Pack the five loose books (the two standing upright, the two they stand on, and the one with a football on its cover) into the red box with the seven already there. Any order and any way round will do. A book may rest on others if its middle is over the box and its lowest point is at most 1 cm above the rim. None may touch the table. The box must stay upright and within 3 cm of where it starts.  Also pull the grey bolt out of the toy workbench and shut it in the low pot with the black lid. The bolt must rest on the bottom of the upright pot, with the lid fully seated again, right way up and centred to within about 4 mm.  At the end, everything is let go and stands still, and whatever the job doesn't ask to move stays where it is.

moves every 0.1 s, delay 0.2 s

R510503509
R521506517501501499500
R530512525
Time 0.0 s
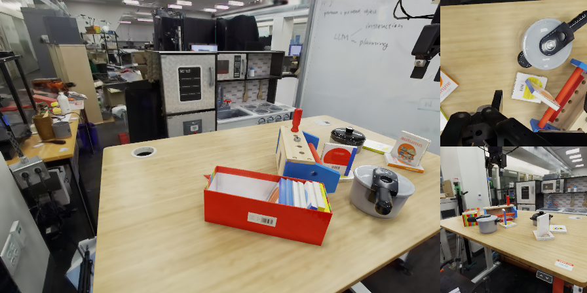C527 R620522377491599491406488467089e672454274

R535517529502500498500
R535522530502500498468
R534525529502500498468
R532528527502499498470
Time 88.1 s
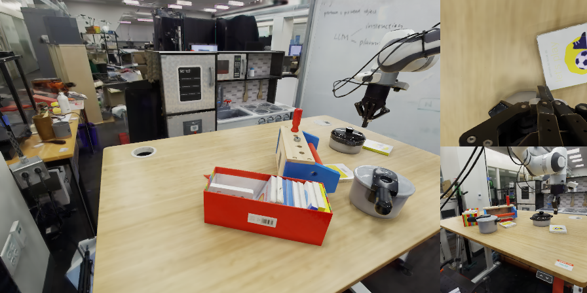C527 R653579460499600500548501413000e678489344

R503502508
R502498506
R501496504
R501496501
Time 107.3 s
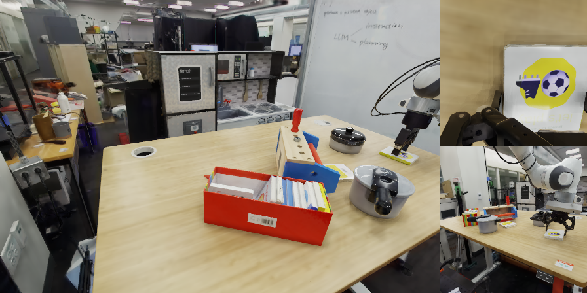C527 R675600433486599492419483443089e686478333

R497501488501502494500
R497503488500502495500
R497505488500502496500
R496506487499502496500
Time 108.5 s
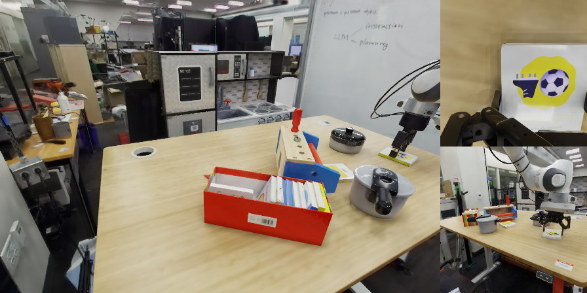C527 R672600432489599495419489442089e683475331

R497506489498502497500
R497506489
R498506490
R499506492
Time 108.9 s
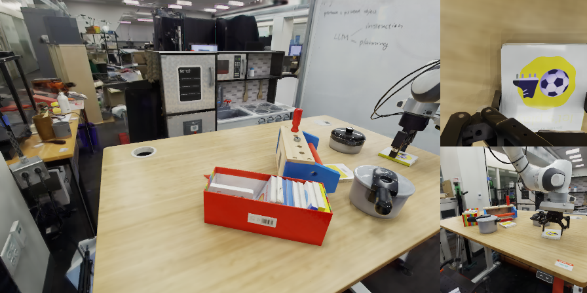C527 R672600431491599495418490443089e683475331

R499506493
R500506494
R500506494
R500506494
R500506494
R500506494
R500506494
R500506494
R500506494
R500506494
R499506494
R499506494500500499500
R499506493500500498500
R499506493
R498506493500500497500
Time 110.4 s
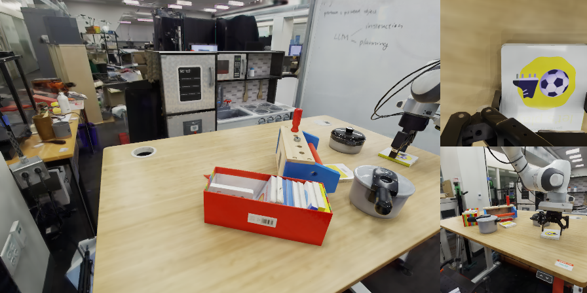C527 R672600430491600495418490444089e683475330

R498506493501500496500
R498506492501500496500
R497507492501500496500
R497507492501500496500
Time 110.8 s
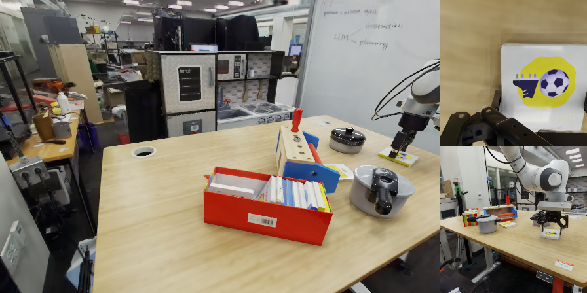C527 R672600430494600497418493443089e682474329

R496507491501501496500
R496507491501501495500
R495507491502501494500
R494506490502501494500
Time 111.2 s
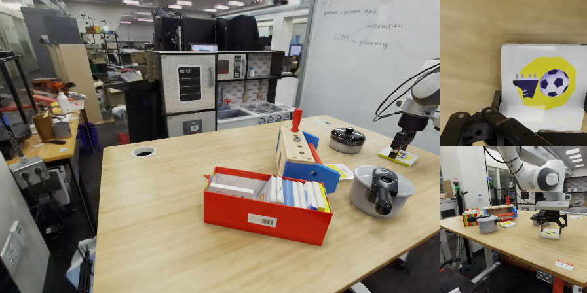C527 R671599430498600500418498443089e680472328

R493506490503501493500
R493506489503501493500
R492506489504501492500
R493505489504501492500
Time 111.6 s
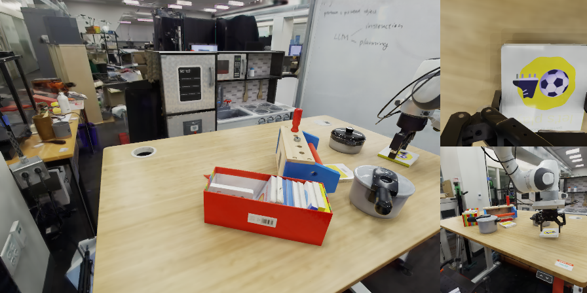C527 R671598430504600504418506443089e678471327

R493505490504501491500
R494505490505501491500
R494505490505501490500
R495504491506501490500
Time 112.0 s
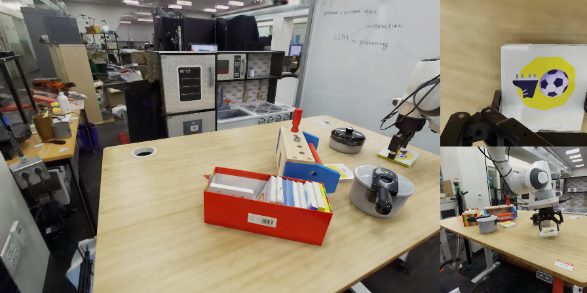C527 R670597429513599510419517444089e674469324

R495504491506501490500
R495504491506501490500
R495505491506501490500
R495504491506501490500
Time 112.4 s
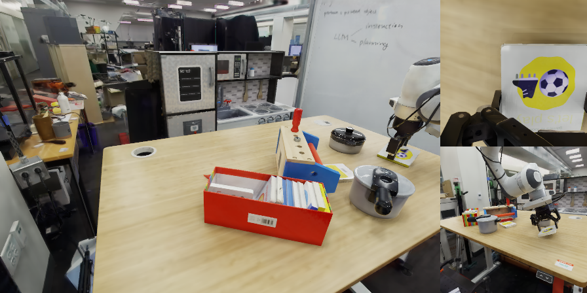C527 R669596429525595518422530445089e671467322

R495504491506501490500
R495504491506501490500
R496504491506502490500
R496504491506502490500
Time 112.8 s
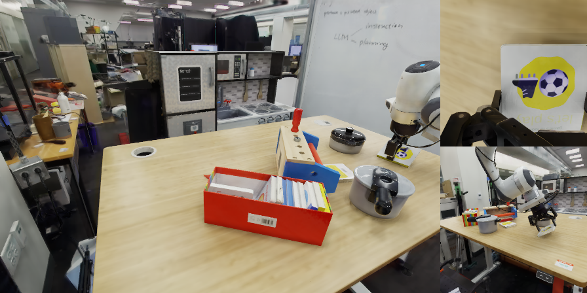C527 R669594428535590525426543448089e668466320

R496504491506502490500
R496503491506503489500
R496503492506503489500
R497503492506503489500
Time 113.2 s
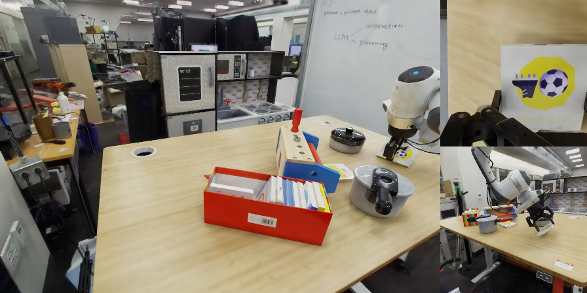C527 R668593428544584533432554451089e665465319

R497503492506502489500
R497503493506502489500
R497503493507502488500
R497503493507502488500
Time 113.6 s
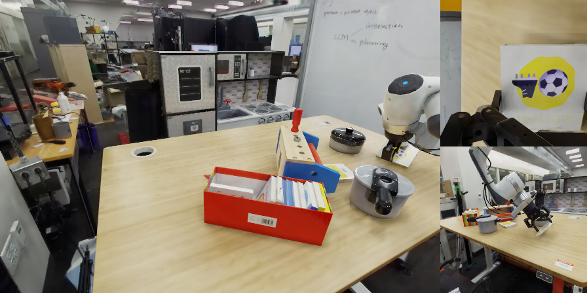C527 R667592427553576538438565456089e662465319

R498503495507502488500
R498503496507502489500
R498503498507502490500
R498504499507502490500
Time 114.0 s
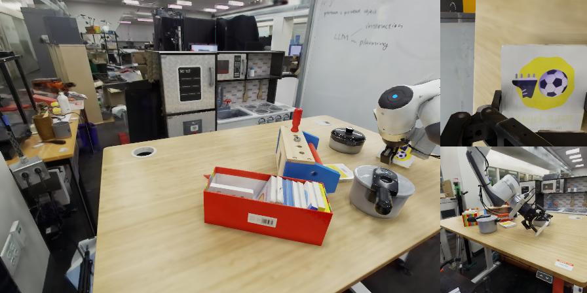C527 R665591425561566543446575461089e659465318

R498504499506502491500
R499505500505502494500
R500505501503502496500
R500506502502502498500
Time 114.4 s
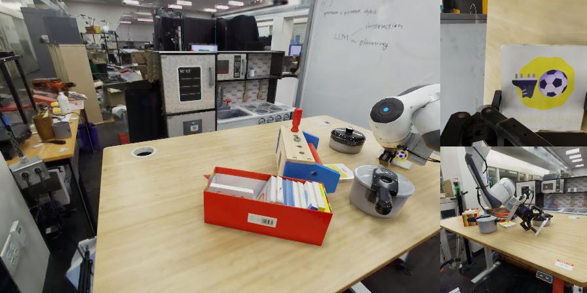C527 R664590423567558547453582466089e657466319

R501506502
R501506502
R501506502
R501506502
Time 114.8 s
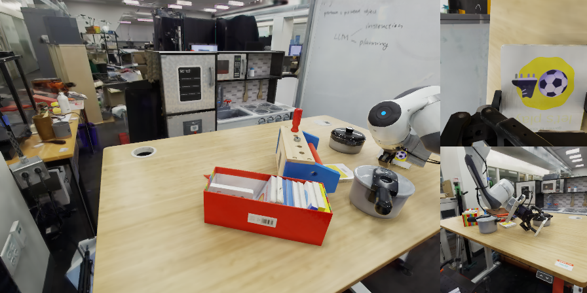C527 R664590423568556548455583468089e656466319

R501506502
R501506503
R501506503
R501506503
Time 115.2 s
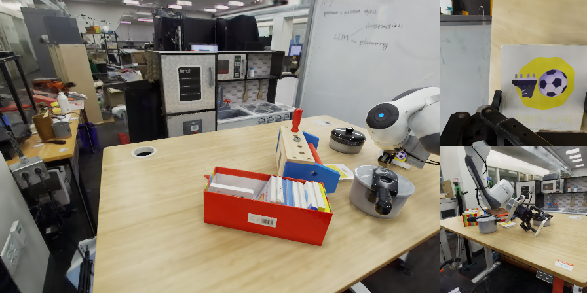C527 R664590423569554548455584469089e656466320

R501506503
R501506503
R499506502499501501496
R498505501
R498504501
R497503500
R497502499499500501495
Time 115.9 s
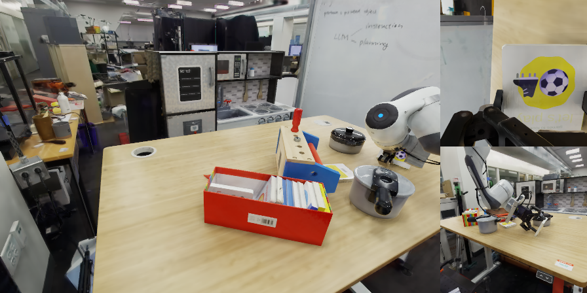C527 R664589423569553548456585470085e656466320

R497502499499500501495
R496501499499500501495
R496502498
R497503498499501501495
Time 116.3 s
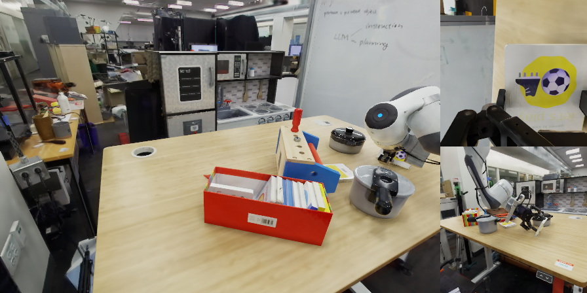C527 R664588423570553548456585470080e656466320

R496502498499501501495
R496501498
R496504497499500501500
R496503497499500501495
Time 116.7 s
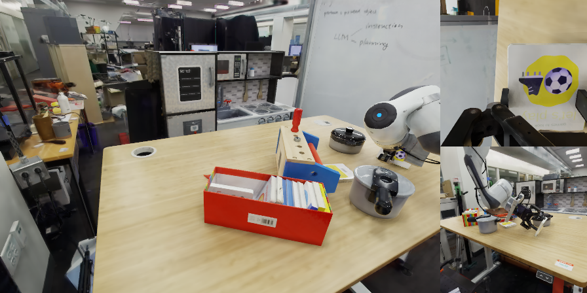C527 R663587423570552549457586471075e656466319

R496502497499500500495
R495502496
R496504496
R495503496499500500495
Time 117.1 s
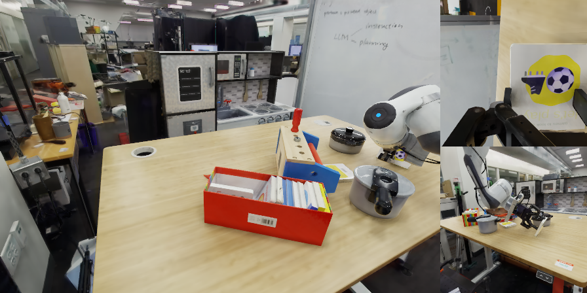C527 R663586423571551549458586471070e655466319

R495502495500500500495
R494502495
R495504495499500500500
R494503495
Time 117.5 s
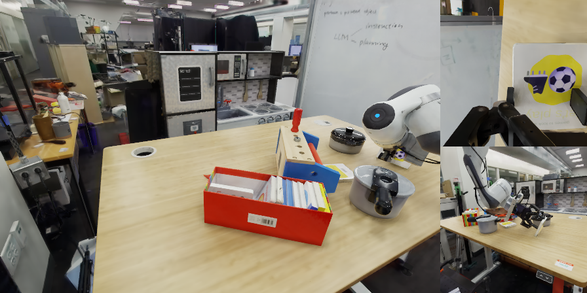C527 R663585423571550549459587472064e655466319

R494502495500500499500
R493501495
R493501495
R493500495500500500491
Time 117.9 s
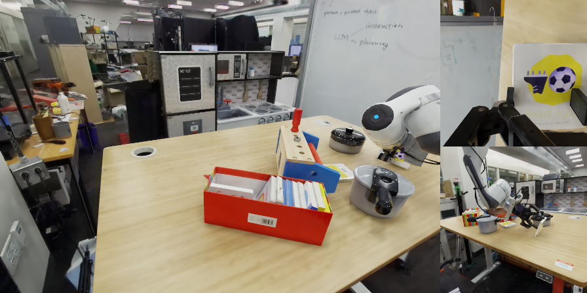C527 R663585423572549549460587472064e655466319

R493499495500500500491
R492499494500500500493
R492502494
R490502492
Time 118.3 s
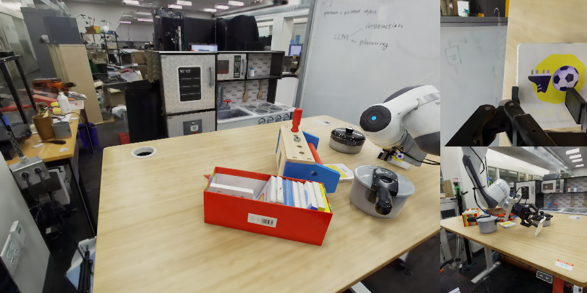C527 R662584422573546550462589474055e654466318

R488501491
R486501490
R485500489
R484500488498500502500
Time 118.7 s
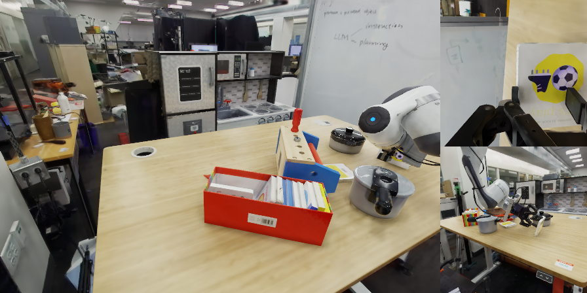C527 R661584422574546550462589474055e654466318

R483500487498500503500
R483500487498500503500
R484500487498500503500
R486500488498500503500
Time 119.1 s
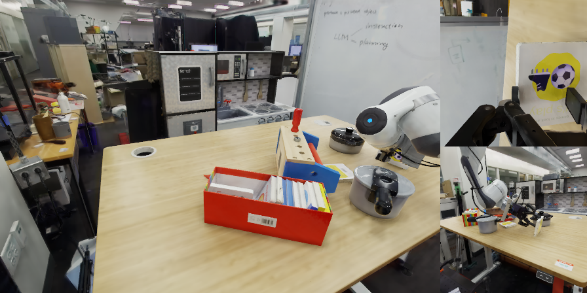C527 R658583420574545550463589474055e653466318

R487500489498500503500
R491499491498500503500
R493498492498500503500
R495494494498500503500
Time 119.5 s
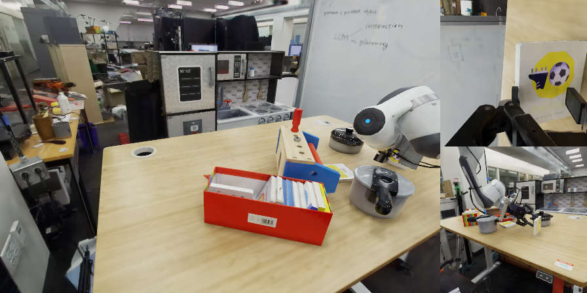C527 R656583419574545551463589474055e652466317

R496491494498501503500
R497484495498501503500
R498478495498500502500
R498467497
